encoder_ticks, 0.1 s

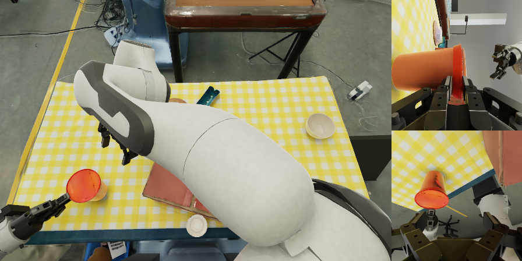R joints 24 25 12 -93 32 100 20, 420 211 275, -53 35 -77, -62 -78 7, 85. L joints 62 31 7 -138 -61 82 37, 306 415 132, 61 -79 0, 0 0 100, 16. Camera 228 -34 876, 40 0 -91, -1 -100 -1
2325,2331,2188,985,2413,3191,2280,85,2751,2404,2126,475,1351,2979,2474,16

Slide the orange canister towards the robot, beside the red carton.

2332,2449,2210,1128,2423,3140,2256,85,2749,2443,2123,509,1367,2976,2481,0
